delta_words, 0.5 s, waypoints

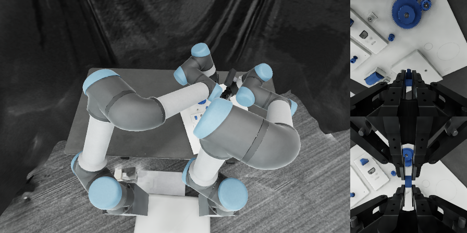R 241 924 600, -40 90 19, 42 0 91, 11. L 204 920 617, 38 91 -17, 41 0 91, 11. Camera 1046, -2 89 46, 100 2 0

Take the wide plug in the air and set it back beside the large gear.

R right 0 tipaway 0 close 11 L left 1 up 4 away 1 tipright 1 open 16
